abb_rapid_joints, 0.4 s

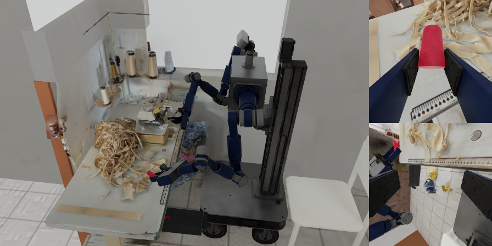R joints -76 116 64 -108 18 99 36, 332 119 177, 16 72 -67, 8 -69 -72, 85. L joints -82 -84 56 -135 -47 88 39, 421 478 106, 76 -27 -59, -41 -90 -11, 32. Camera 113 1616 1232, 12 -82 -56, -99 -14 0
T_ROB_R: MoveAbsJ [-75.9,116.2,63.6,-108.4,18.5,99.2,36.4], vmax, fine, tool0;
T_ROB_R: g_MoveTo 85.0;
T_ROB_L: MoveAbsJ [-82.4,-83.5,56.2,-135.3,-47.3,87.6,39.4], vmax, fine, tool0;
T_ROB_L: g_MoveTo 32.2;

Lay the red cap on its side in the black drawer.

T_ROB_R: g_MoveTo 86.0;
T_ROB_L: MoveAbsJ [-91.0,-88.9,35.4,-132.7,-35.5,104.0,46.3], vmax, fine, tool0;
T_ROB_L: g_MoveTo 0.0;
